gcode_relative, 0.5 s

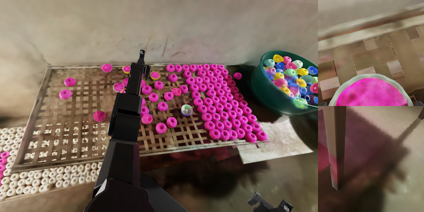R 515 -286 -17, 85 -12 -51, -4 -98 18, 99. L 688 617 38, 59 35 -73, 51 -86 -1, 63. Base. Camera 196 217 681, 48 22 -85, 59 -79 13

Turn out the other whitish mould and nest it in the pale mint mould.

T2 G91 G1 X-66.9 Y-5.9 Z35.1 A6.0 B6.7 C-4.6 S58.9
M100 (base) 0.0 0.0 -0.2
